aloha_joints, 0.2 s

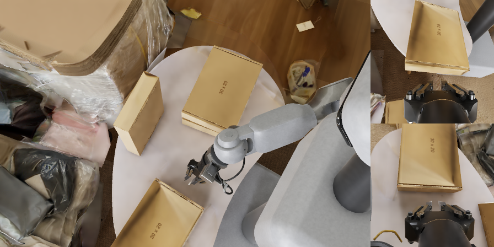R joints -60 64 -20 108 -43 -41 -50, 299 29 82, 25 36 -90, 96 -1 27, 18. L joints 29 -34 26 -49 -14 -20 81, 324 424 72, -22 -53 -82, -97 0 26, 17. Camera 187 226 1352, 17 -28 -95, -85 -52 0
[0.512, -0.587, 0.452, -0.856, -0.247, -0.356, 1.407, 0.20, -1.040, 1.109, -0.351, 1.880, -0.747, -0.722, -0.879, 0.20]

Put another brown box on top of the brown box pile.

[0.534, -0.581, 0.454, -0.874, -0.249, -0.358, 1.388, 0.20, -1.065, 1.158, -0.339, 1.851, -0.803, -0.715, -0.892, 0.21]
